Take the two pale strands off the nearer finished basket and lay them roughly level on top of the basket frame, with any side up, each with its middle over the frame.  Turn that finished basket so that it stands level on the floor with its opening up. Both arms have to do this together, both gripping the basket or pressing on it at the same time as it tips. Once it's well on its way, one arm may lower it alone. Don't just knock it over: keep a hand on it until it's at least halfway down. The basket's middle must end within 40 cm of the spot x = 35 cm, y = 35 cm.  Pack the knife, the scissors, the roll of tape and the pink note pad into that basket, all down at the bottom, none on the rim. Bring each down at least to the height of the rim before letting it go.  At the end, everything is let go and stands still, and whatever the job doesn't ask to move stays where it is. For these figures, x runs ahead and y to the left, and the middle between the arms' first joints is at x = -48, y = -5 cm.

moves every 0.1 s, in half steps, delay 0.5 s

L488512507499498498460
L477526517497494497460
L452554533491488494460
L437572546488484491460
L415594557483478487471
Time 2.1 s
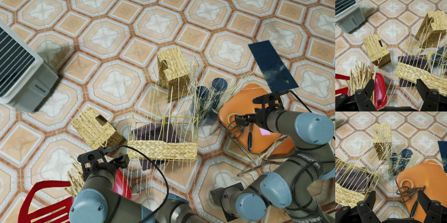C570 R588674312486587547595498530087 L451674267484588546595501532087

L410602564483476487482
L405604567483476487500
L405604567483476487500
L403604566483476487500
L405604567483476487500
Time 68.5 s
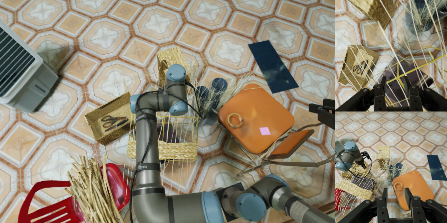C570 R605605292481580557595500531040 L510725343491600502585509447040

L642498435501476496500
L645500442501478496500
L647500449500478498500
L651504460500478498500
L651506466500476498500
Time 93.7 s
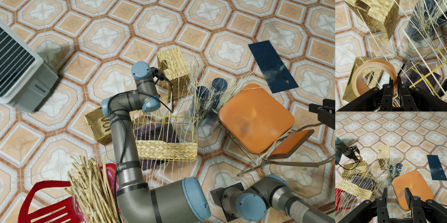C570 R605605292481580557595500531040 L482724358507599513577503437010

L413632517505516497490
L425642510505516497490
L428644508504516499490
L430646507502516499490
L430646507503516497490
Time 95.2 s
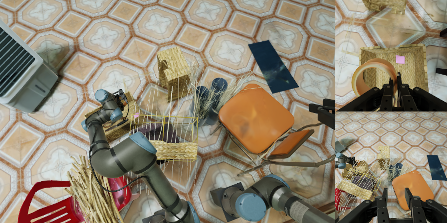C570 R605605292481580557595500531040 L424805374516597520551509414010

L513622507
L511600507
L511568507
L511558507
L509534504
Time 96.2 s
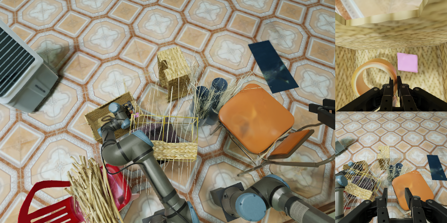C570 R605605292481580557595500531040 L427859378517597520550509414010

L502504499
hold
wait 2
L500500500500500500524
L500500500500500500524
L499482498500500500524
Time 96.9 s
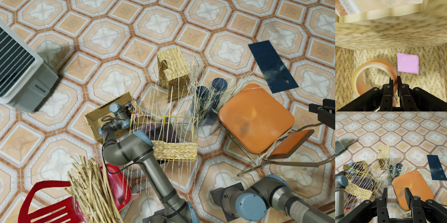C570 R605605292481580557595500531040 L427860378517597520550509414010

L499466498500500500514
L495426495
L489400495
L486368490
L486356490
L479348484
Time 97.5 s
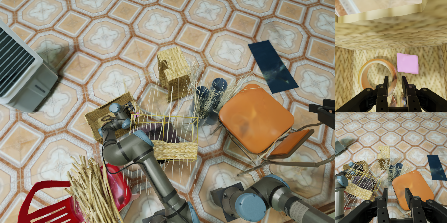C570 R605605292481580557595500531040 L427858377517597519550508414034

L474350481500500502500
L462354472492500508500
L455356468484498514500
L444360461481498518500
L440364460482498516500
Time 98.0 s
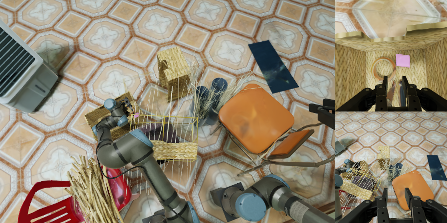C570 R605605292481580557595500531040 L425831375517597519550508414034

L442376460484500514500
L447386464484500514500
L461416474489500512500
L471436482492500508500
L485468492
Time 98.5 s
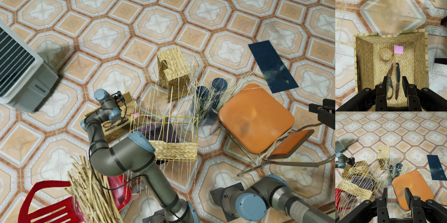C570 R605605292481580557595500531040 L416803368509599510550504414034

L492482498
L496494499
L496494501
L498494500
L498494500
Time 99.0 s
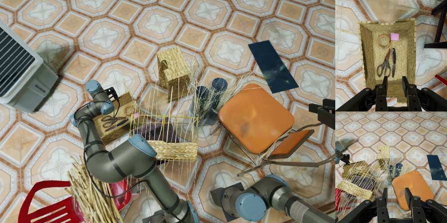C570 R605605292481580557595500531040 L407784362501600499550499414034

hold
hold
hold
hold
hold
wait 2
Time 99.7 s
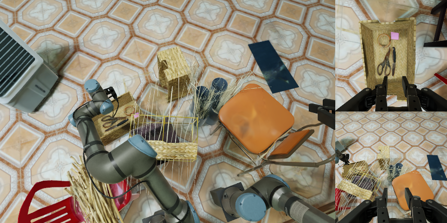C570 R605605292481580557595500531040 L406782362500600499550499414034

hold
hold
hold
hold
hold
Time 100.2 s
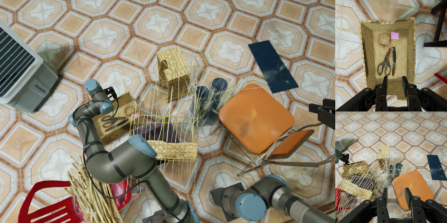C570 R605605292481580557595500531040 L406782361500600499550500414034

hold
hold
hold
hold
hold
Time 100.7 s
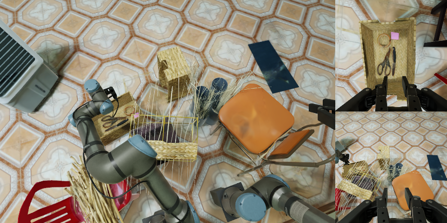C570 R605605292481580557595500531040 L406782361500600499550500414034

done
